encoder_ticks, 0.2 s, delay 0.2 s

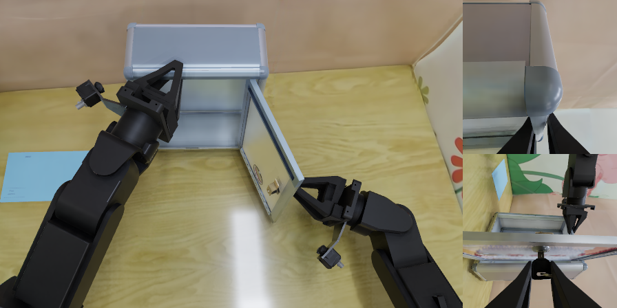R joints -30 43 48 -61 31 -30 -58, 489 -251 150, 41 91 8, -9 -4 100, 20. L joints 38 6 -26 74 102 19 -1, 633 -65 281, 87 -49 3, -2 2 100, 11. Camera 308 -105 764, 37 -6 -93, -6 -100 5
1711,2539,2597,1358,2401,1712,1386,20,2475,2114,1757,2895,3210,2266,2040,11

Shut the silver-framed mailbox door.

1697,2526,2590,1406,2389,1698,1341,18,2483,2090,1723,2886,3247,2257,2074,0
